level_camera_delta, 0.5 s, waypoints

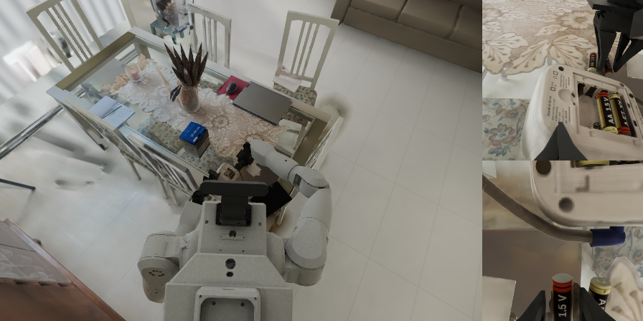R 41 1368 720, -18 98 -9, -85 -11 52, 24. L -103 1308 622, 46 34 82, 87 0 -49, 0. Camera 1387, 2 88 48, 100 -2 0

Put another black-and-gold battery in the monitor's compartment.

R500501500500501500482 L499509498496499502500
